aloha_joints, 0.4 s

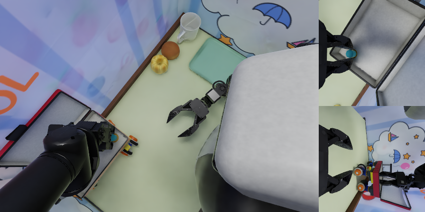R joints 35 -24 14 -105 -2 -24 50, 189 2 99, 28 95 -17, 96 -28 0, 69. L joints -133 24 -158 -121 -155 -5 33, 364 170 156, 0 0 -100, 53 -85 0, 28. Camera 200 85 871, 12 -17 -98, -82 -58 0
[-2.313, 0.417, -2.751, -2.107, -2.709, -0.084, 0.583, 0.30, 0.610, -0.412, 0.246, -1.838, -0.035, -0.412, 0.872, 0.75]

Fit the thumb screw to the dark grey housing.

[-2.310, 0.418, -2.760, -2.086, -2.846, 0.019, 0.581, 0.46, 0.610, -0.412, 0.246, -1.838, -0.035, -0.412, 0.872, 0.76]
